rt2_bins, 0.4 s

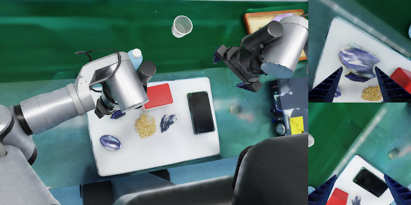R 340 -275 135, 11 -14 -98, -77 -64 0, 103. L 288 84 27, 1 0 -100, 53 -85 0, 73. Camera 168 185 850, 13 -27 -95, -13 -96 26

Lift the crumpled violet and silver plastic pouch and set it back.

0 128 128 128 128 128 128 0 126 128 119 128 129 128 0
